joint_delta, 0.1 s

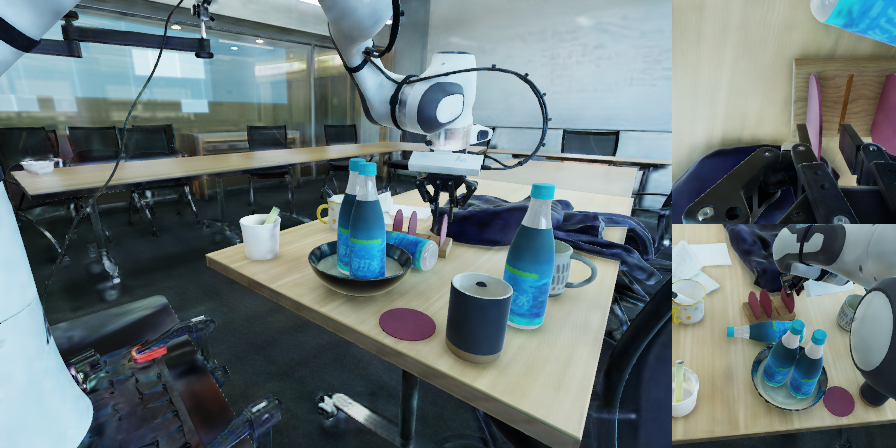R joints 2 47 3 -83 6 144 -27, 782 76 102, 23 12 -97, -42 91 1, 30. Camera 91 -380 325, 60 74 -30, 78 -62 0

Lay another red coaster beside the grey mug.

R503538500545497494499499
